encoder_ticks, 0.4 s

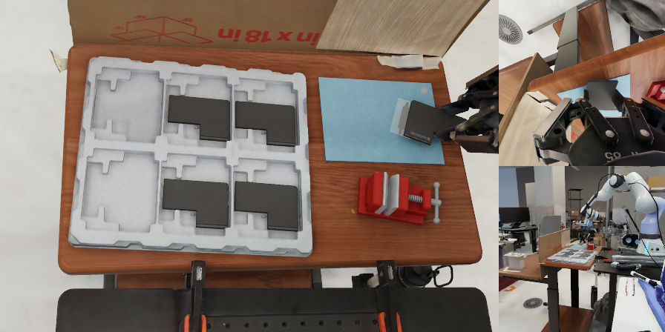R joints -43 43 8 -100 29 131 -124, 559 -280 34, 16 45 -88, -92 39 3, 44. Camera 148 200 851, 38 -19 -91, -9 -98 16
1563,2537,2143,909,2378,3533,640,44

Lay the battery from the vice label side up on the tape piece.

1538,2569,2164,938,2403,3533,604,4
